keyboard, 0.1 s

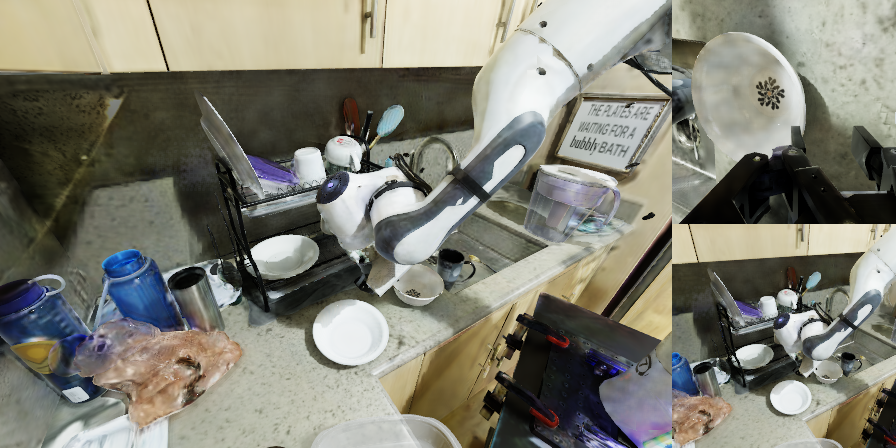R 127 467 486, 40 88 25, -75 47 -47, 38. Camera 725, -1 51 86, 100 1 0

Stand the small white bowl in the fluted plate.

> d2 f2 w1
